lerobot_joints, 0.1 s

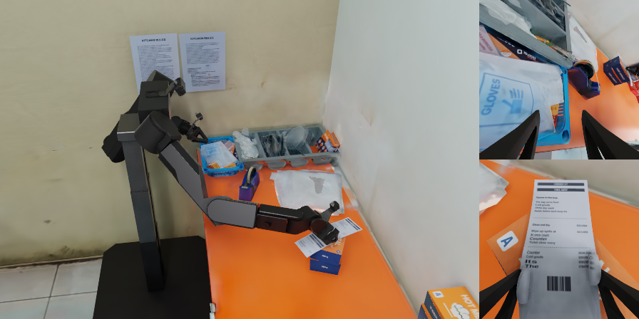R joints -47 38 17 -39 -37 43 47, 607 -441 137, 58 26 -77, 40 -92 -1, 81. L joints -37 3 35 128 67 -17 -60, 198 252 155, 81 -40 -42, 0 -72 69, 44. Camera 120 -1542 1262, 11 82 -56, 99 -14 0
{"right_j1.pos": -47.1, "right_j2.pos": 38.2, "right_j3.pos": 17.4, "right_j4.pos": -39.3, "right_j5.pos": -36.8, "right_j6.pos": 42.7, "right_j7.pos": 47.1, "right_grip.pos": 81, "left_j1.pos": -37.3, "left_j2.pos": 3.1, "left_j3.pos": 34.5, "left_j4.pos": 127.9, "left_j5.pos": 66.6, "left_j6.pos": -17.4, "left_j7.pos": -59.5, "left_grip.pos": 44}

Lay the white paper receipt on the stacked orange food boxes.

{"right_j1.pos": -47.3, "right_j2.pos": 38.4, "right_j3.pos": 17.4, "right_j4.pos": -39.6, "right_j5.pos": -36.9, "right_j6.pos": 42.5, "right_j7.pos": 47.4, "right_grip.pos": 71, "left_j1.pos": -37.3, "left_j2.pos": 3.1, "left_j3.pos": 34.5, "left_j4.pos": 127.9, "left_j5.pos": 66.6, "left_j6.pos": -17.4, "left_j7.pos": -59.5, "left_grip.pos": 46}
